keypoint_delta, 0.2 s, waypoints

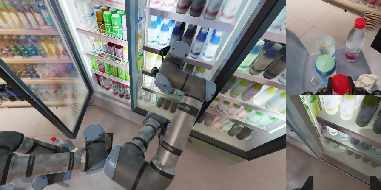R 137 562 604, -5 88 48, 100 3 6, 88. L -674 1136 232, -42 75 50, 77 0 64, 28. Camera 1666, 3 78 62, 100 -3 0

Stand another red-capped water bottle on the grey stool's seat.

L501532497477499480520499515
